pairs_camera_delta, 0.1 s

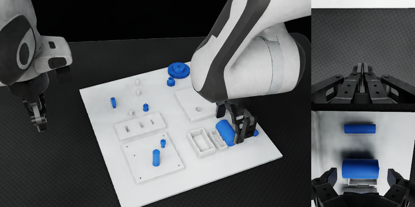R 169 53 855, -1 70 71, 36 67 -65, 76. L -240 41 782, 0 70 72, 36 67 -65, 1. Camera 700, 0 -70 -72

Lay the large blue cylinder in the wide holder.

R: position x=+1 y=+3 z=+6 rotation rx=+0.5 ry=+0.2 rz=+0.0 grip=+1 | L: position x=+0 y=+0 z=+0 grip=-1
